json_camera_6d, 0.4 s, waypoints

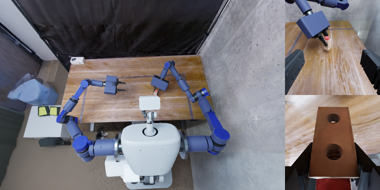R 128 -25 1210, -28 79 55, 88 44 -19, 29. L -151 -68 1047, 97 11 22, -2 92 -39, 55. Camera 1186, -1 -39 -92
{"right": {"position": [0.128, -0.025, 1.210], "rotation": [0.395, -0.428, 0.813, 0.875, 0.445, -0.191], "gripper": 0.029}, "left": {"position": [-0.151, -0.068, 1.047], "rotation": [0.247, -0.373, -0.894, -0.016, 0.921, -0.389], "gripper": 0.055}}

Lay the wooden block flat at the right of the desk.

{"right": {"position": [0.138, -0.024, 1.214], "rotation": [0.361, -0.682, 0.636, 0.915, 0.392, -0.098], "gripper": 0.015}, "left": {"position": [-0.149, -0.065, 1.047], "rotation": [0.250, -0.376, -0.892, -0.020, 0.919, -0.394], "gripper": 0.056}}
